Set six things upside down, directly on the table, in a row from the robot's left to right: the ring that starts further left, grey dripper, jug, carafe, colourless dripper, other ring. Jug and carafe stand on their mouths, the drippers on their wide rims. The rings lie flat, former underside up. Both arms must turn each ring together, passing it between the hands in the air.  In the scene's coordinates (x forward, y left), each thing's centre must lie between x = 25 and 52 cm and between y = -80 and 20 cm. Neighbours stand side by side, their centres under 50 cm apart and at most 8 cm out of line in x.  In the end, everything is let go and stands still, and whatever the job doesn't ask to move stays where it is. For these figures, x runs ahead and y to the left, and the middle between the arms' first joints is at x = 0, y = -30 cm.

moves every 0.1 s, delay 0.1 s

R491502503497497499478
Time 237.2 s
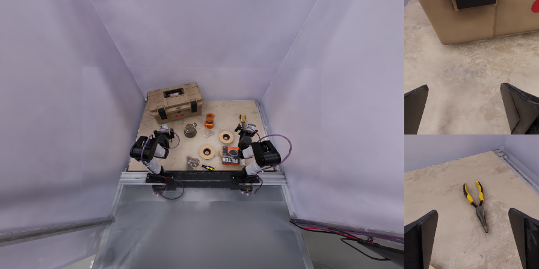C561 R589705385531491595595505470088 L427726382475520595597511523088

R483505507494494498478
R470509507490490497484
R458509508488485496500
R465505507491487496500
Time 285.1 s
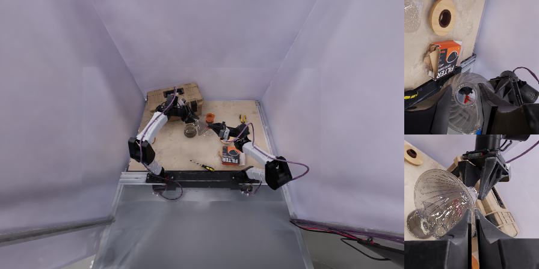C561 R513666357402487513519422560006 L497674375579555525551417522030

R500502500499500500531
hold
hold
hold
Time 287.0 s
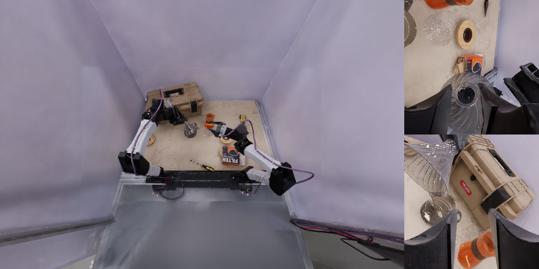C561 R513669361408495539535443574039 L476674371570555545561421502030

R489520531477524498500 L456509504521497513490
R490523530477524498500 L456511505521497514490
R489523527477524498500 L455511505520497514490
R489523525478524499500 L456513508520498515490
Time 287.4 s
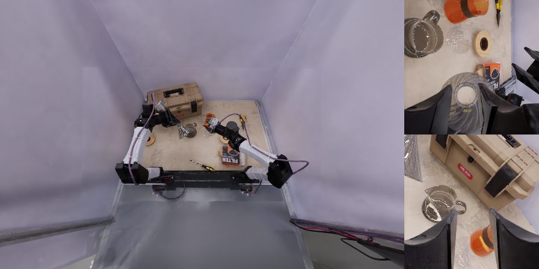C561 R507674369418507557549458576039 L464675369563553557569428491030

R489522523479524499500 L457515509520498515490
R489523522480525500500 L459519510519499516490
R489523520480525500500 L461522511518500516490
R489524519480525500500 L464522512518501516490
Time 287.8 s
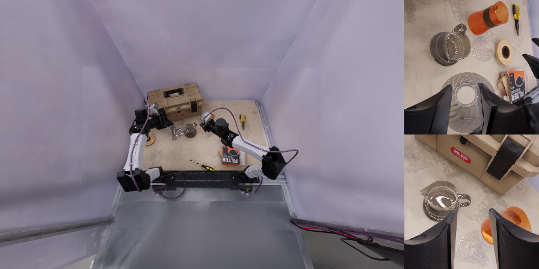C561 R502681376431521570564472571039 L451679369554551567578439483030

R489524517481525500500 L466523512518502517490
R489525516481526500500 L470526512518503517490
R490527513482526500500 L474527512519503517490
R490529512482526500500 L477529512519503518490
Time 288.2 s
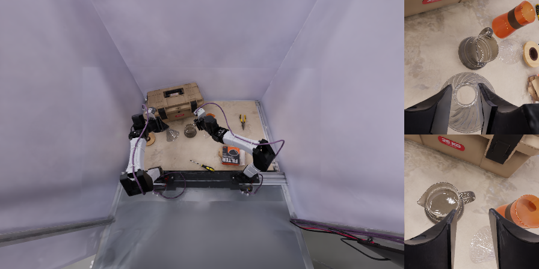C561 R496688382448535578579483559039 L442687369547549574585453477030

R492531510482526500500 L479529513520502518490
R493531509483527500500 L478528513520501519490
R494532507483527500500 L476527513521500520490
R496532505484527500500 L473526511521499521490
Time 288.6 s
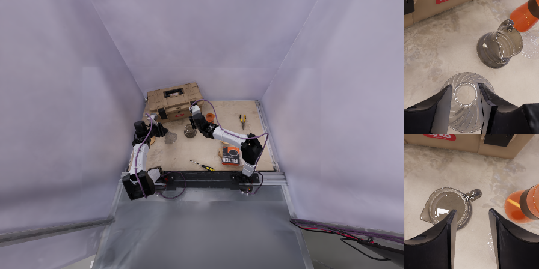C561 R490696387467547581591492542039 L439699368543545578590468469030

R498532503484527500500 L471525509521498522490
R502530500485526499500 L473523508519498520490
R505526497487523499500 L475519509516497517490
R508520494490518498500 L479512510514498514490
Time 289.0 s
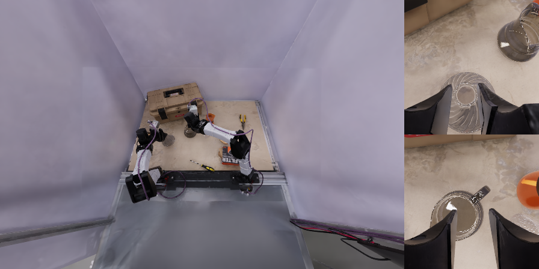C561 R486704390484558580598499520039 L435709367538541583593486465030

R510513492493512497500 L483510510511497511490
R510506493496507497500 L486510510508497508490
R508502494498504497500 L488512509505497506490
R506500496500503497500 L489512508503497504490
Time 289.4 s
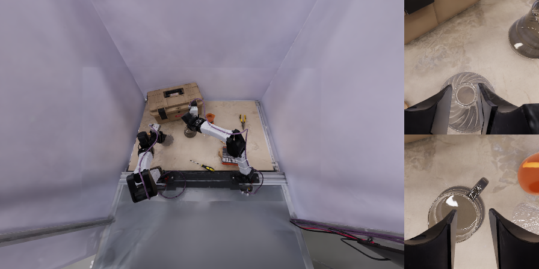C561 R487709390493564576600500509039 L433713368535537586593495464030

R504499497500502498500 L489508507503497504490
R503499497 L490508506503497504490
R502499497 L490510506503497504490
R501498498 L490512505502497503490
